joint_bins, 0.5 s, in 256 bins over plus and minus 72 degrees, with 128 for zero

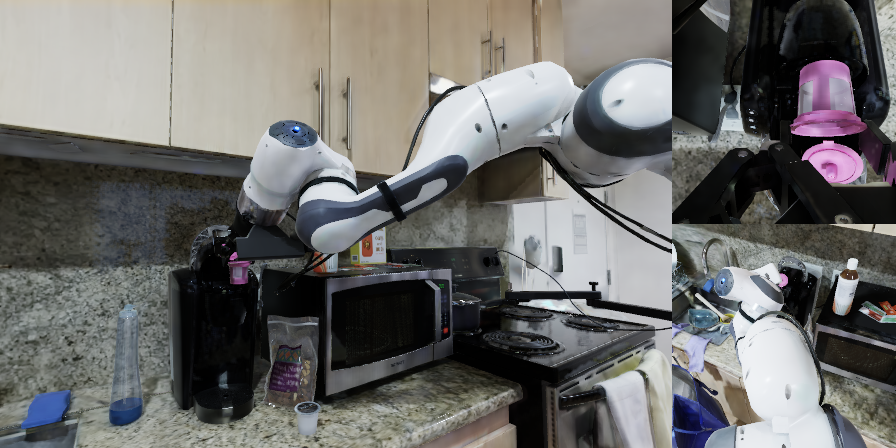R joints -9 25 16 -83 -62 142 72, 845 -5 335, 71 -41 -58, 49 87 -2, 52. Camera 316 536 375, 48 -88 5, -88 -48 0

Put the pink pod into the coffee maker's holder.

129 142 128 148 131 125 119 34
